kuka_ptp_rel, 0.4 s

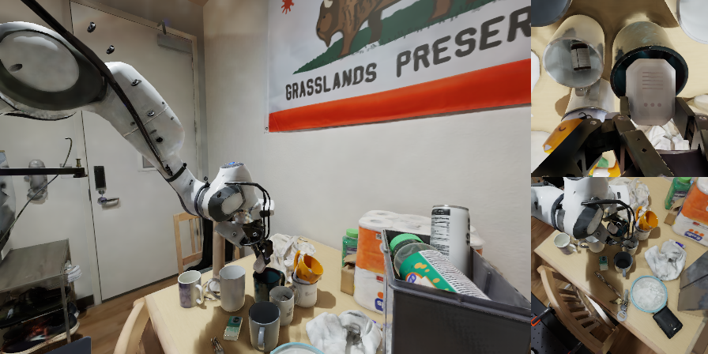R joints 8 23 -2 -118 -3 161 9, 673 77 172, 34 2 -94, 0 100 2, 45. Camera 248 -463 534, 62 77 -12, 78 -63 0

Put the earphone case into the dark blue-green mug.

PTP_REL {A1 0.47, A2 2.00, A3 -0.10, A4 2.53, A5 0.06, A6 -0.55, A7 0.38}
GRIP(4.4)
